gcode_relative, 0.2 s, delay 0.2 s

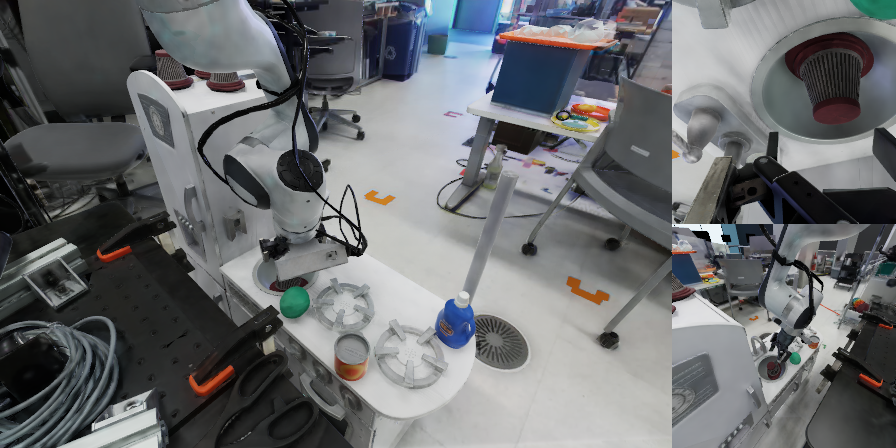R 598 149 66, 24 41 -88, -91 40 -6, 74. Camera 232 -334 595, 59 56 -59, 70 -71 3

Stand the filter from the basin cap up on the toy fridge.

G91 G1 X-0.3 Y2.1 Z-3.6 A0.0 B0.1 C-0.6 S74.1
